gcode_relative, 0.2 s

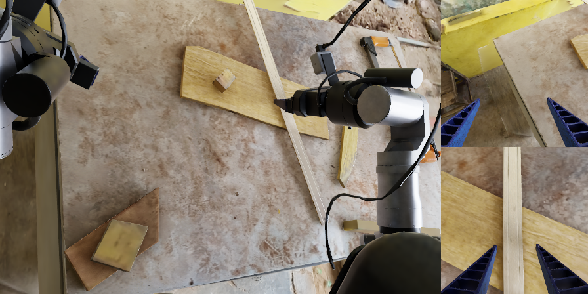R 590 -197 28, 44 26 -86, 52 -86 0, 61. L 409 303 158, 71 -7 -70, -9 -100 0, 103. Camera 70 238 706, 42 -36 -83, 16 -88 46

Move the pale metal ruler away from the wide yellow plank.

T1 G91 G1 X3.4 Y-0.7 Z5.5 A0.1 B-0.7 C0.0 S59.9
T2 G91 G1 X0.0 Y0.0 Z0.0 A0.0 B0.0 C0.0 S103.2
